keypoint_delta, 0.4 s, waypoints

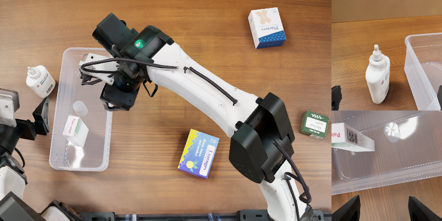R -112 757 279, -42 90 -9, 25 21 94, 48. L -319 768 281, 17 32 93, 98 -1 -18, 95. Camera 904, 1 95 31, 100 -1 0

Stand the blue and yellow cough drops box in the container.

R553486494478489471545521525 L544444487443518528431516464
